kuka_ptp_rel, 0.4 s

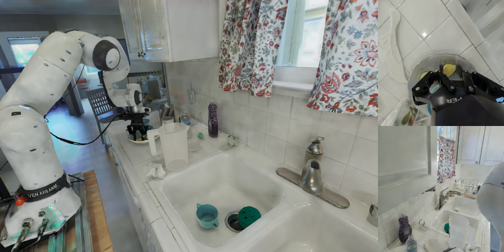R joints 16 42 30 -106 -28 131 15, 420 407 22, -11 -13 -99, -74 68 0, 50. Camera 171 -684 532, 46 80 -39, 85 -52 -8

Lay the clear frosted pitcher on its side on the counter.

PTP_REL {A1 -3.87, A2 -7.91, A3 3.41, A4 -3.19, A5 3.98, A6 -3.79, A7 -1.27}
GRIP(49.8)
